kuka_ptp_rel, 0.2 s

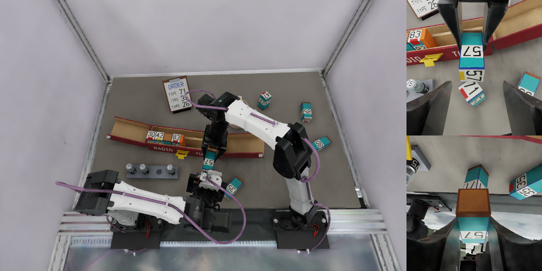R joints 47 117 107 -78 -16 57, 210 22 144, -20 21 -96, -21 -96 -17, 35. L joints -97 85 54 -48 -76 -70, 122 30 166, 95 -18 -25, -22 -97 -14, 69. Camera -157 10 965, 49 4 -87, 0 -100 -5

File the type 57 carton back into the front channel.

R: PTP_REL {A1 0.09, A2 0.01, A3 0.09, A4 -0.05, A5 0.05, A6 0.05}
R: GRIP(24.1)
L: PTP_REL {A1 0.07, A2 -0.29, A3 -0.24, A4 0.52, A5 0.24, A6 0.66}
L: GRIP(69.9)
